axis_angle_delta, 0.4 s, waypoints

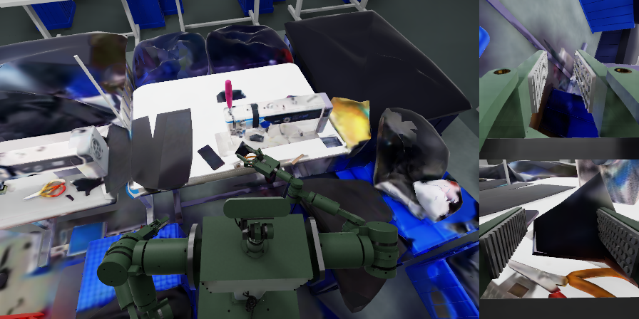R 593 9 71, 66 73 -16, 74 -68 -4, 62. L 291 434 -126, 69 -44 -58, 43 -40 81, 26. Camera -188 42 1182, 55 -1 -83, -3 -100 -1

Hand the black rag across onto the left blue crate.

right position: -2.1 7.1 0.5; rotation: 0.91 -0.22 0.35 11.0; gripper: 5.8
left position: 3.7 -9.1 5.1; rotation: -0.75 -0.57 -0.33 3.1; gripper: 3.2
